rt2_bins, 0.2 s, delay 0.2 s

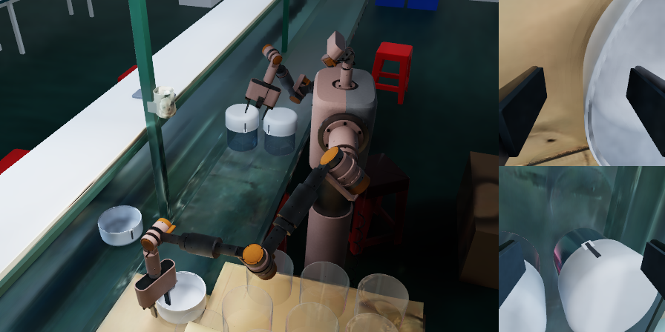R 373 -414 258, 32 0 -95, 95 -2 32, 78. L 543 604 74, -1 -2 -100, -50 -87 2, 53. Camera 108 1615 1360, 12 -82 -56, -99 -14 0

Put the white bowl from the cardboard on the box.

0 128 128 128 128 128 128 0 128 128 129 128 128 128 255
